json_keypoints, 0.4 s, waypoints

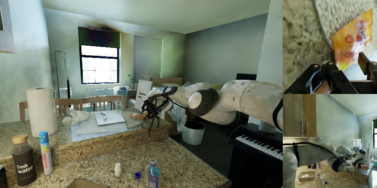R 930 -90 144, 64 31 -71, 63 32 71, 45. Camera -4 465 539, 85 -49 -19, -49 -87 3
{"arm": {"points": [853.6, -126.7, 229.3, 909.2, -100.2, 121.2, 950.5, -79.2, 167.4]}}

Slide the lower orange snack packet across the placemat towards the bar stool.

{"arm": {"points": [822.6, -124.7, 263.4, 891.1, -108.0, 163.6, 922.2, -100.1, 196.9]}}
